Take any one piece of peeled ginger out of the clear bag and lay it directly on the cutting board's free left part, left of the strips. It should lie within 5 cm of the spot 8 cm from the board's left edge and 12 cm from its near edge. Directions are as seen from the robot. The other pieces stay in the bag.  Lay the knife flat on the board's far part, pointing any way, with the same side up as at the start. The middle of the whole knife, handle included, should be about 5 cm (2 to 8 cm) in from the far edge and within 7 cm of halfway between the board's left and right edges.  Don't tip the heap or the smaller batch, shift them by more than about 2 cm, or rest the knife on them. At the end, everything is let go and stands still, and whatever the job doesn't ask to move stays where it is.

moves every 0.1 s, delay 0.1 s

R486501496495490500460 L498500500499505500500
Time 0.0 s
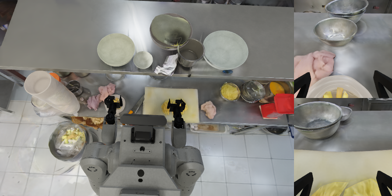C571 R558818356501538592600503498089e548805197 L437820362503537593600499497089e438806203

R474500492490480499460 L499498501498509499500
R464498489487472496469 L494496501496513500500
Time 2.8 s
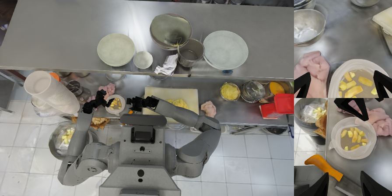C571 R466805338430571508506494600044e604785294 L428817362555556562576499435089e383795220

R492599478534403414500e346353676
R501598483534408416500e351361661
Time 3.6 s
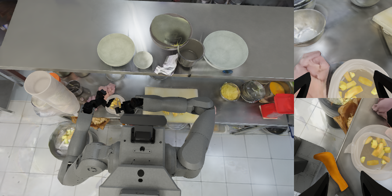C571 R454814327450586490462489592044e590765324 L428817362555556562576499435089e383795220

R534557521526454449500e414435557
R529541525523465459500e431448542
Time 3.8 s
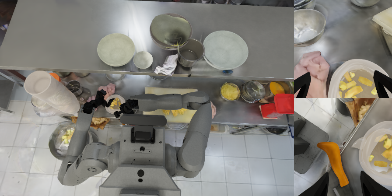C571 R456822325468594488444491582044e582759332 L428817362555556562576499435089e383795220

R521523525517477471500e451461528
R509507521511488485500e471475516
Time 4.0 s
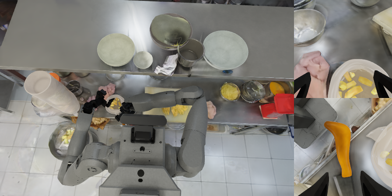C571 R461830327492599494428499569044e572752338 L428817362555556562576499435089e383795220

R497496511505496497500
R497495503
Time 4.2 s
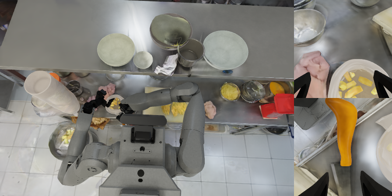C571 R463832331501600500423501564044e567748341 L428817362555556562576499435089e383795220

R499497500
R498497500
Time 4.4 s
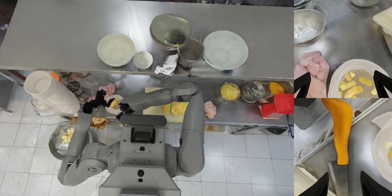C571 R462831332501600501423500564044e567747341 L428817362555556562576499435089e383795220

R498497500
R499498500
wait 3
R502514501
R504528502
